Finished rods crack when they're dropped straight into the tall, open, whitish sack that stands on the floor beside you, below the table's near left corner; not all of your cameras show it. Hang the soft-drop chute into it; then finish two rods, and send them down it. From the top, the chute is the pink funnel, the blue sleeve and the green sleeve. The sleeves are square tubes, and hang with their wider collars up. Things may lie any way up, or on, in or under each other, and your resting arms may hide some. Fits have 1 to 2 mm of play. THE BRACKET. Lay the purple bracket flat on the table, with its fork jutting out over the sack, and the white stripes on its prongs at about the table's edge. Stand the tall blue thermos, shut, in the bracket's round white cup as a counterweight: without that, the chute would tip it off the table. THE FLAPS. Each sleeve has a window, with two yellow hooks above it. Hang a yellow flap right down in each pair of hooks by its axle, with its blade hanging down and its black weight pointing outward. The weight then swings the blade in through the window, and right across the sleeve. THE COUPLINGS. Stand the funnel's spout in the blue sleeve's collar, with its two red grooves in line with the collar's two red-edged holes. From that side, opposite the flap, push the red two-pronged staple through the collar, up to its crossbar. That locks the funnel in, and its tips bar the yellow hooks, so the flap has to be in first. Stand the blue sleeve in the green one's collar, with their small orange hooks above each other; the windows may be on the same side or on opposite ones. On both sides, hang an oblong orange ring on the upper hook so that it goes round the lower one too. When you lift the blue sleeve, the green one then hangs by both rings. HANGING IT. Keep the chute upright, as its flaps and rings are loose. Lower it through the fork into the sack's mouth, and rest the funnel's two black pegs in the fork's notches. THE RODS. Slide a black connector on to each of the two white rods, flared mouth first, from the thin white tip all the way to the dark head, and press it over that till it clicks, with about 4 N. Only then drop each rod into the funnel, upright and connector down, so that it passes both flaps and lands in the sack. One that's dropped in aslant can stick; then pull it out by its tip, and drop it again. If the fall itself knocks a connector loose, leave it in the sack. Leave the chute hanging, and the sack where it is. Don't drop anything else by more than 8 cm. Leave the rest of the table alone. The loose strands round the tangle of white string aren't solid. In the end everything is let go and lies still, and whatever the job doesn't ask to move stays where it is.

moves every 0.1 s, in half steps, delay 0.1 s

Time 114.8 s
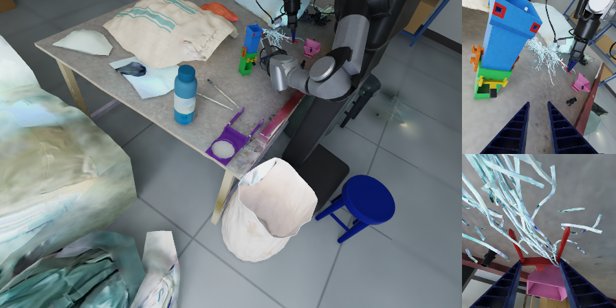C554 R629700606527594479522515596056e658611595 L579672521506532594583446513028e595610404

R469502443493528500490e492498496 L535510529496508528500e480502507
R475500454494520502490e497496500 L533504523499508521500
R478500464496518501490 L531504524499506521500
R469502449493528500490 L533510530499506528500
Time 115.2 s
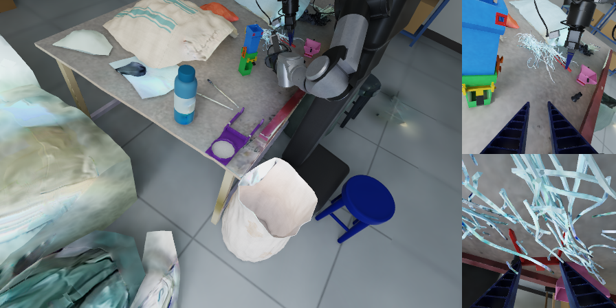C554 R624700595523593470539520590056e657612594 L585674525504536593591461511028e593611405

R473502455494522502490 L531504524500508520500
R475500457494522502490 L530506523500506520500
R466500445491528502490 L533510527499508528500
R473500455494520502490 L530506523499508518500
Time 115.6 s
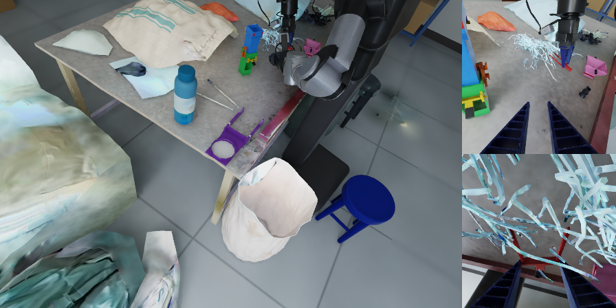C554 R618700585516591462555524580056e658614593 L591676530502537593597478507028e589613408

R473496455494520502490 L528506524501508522500
R466494445491528502490 L532510529502508529500
R473496458492520503490 L528506524502506519500
R472492456492520503490 L520502517507504520500e549534498
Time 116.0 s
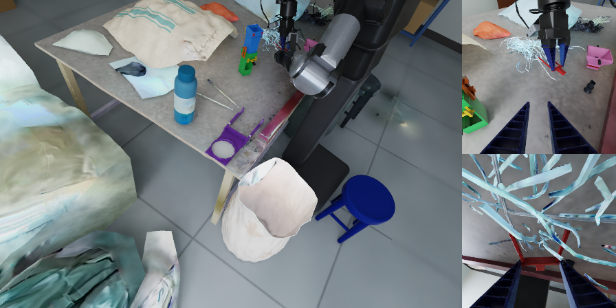C554 R612700575508589455568528567056e660616592 L597678535500537593600495501028e586617413

R465486447490530500490 L519502516515502526500e610550482
R474490462493520500490 L511508504509498516500
R472484463493520500490 L498498504510500510500
R479488473494516499490 L487498492510502513500
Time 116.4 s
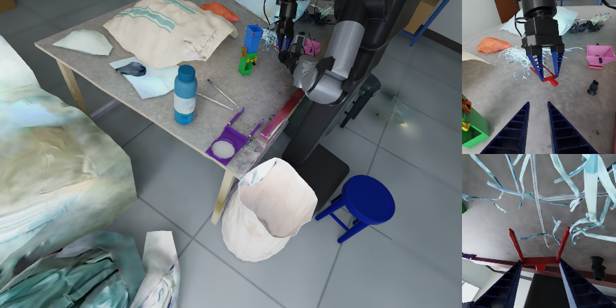C554 R606697567500586450579531553056e662619592 L601677539499529596600509498028e602624412

R477484467493518500490 L464510469512494519500
R481488474494516499490 L474506479510496513500e590510520
R477476473491518502490 L470502487511496514500
R469464466489528498490 L468496494515502526500
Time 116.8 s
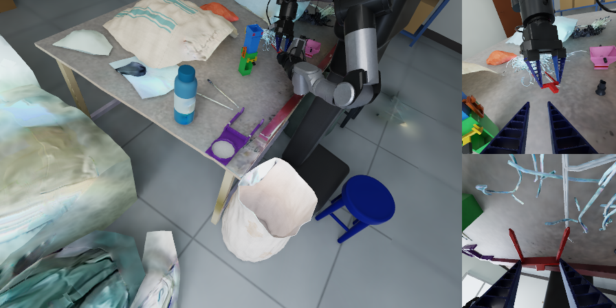C554 R602694561493584446586533540056e664620592 L597676536496520598598521499028e629629415

R477474477492518499490 L475502494509498516500
R482476483492516499490 L488506497
R480470483490522497490
R482468486492518499490
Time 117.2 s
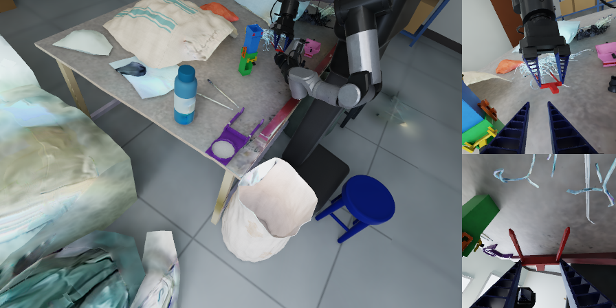C554 R597688556486580442592533523056e667621592 L593676535495514599595530501028e634631419

R488480491494512499490 Le489498496
R490484493496510498490 Le488498494
R490484493496510498490
R489484496496510498490
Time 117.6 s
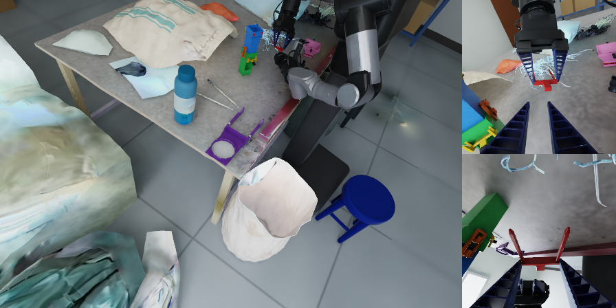C554 R595683554482578440594532513056e668622593 L593676535494514599595530501028e633631418

R493488498496510498490
R493490498497508500490
R495490496497506500490
R492490496497506500490
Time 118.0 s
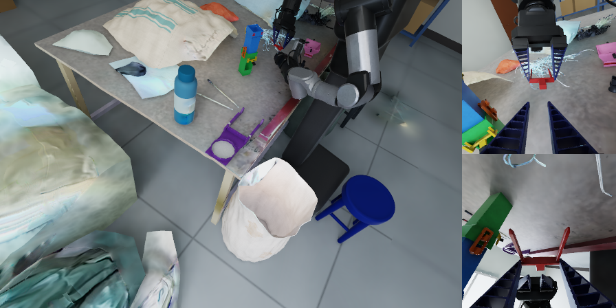C554 R593681553480577439595530506056e670622593 L593676535494514599595530501028e633631418

R493492498497506500490
R495492496
R497496500
hold
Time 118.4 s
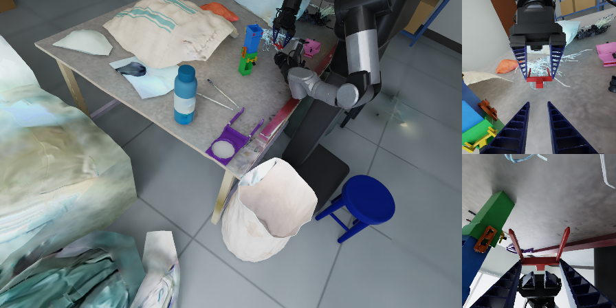C554 R593680552478576439595530503056e670622593 L593676535494514599595530501028e632631419

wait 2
L501502524
L501504544
L502502549502498499500
L502504539
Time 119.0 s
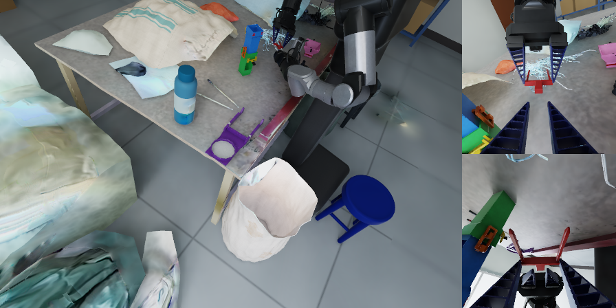C554 R593679552478576439595530503056e670622593 L593677541494514599595530502028e630633420

L502502526e482510509
L500502520e479508506
L500502517
L500500517
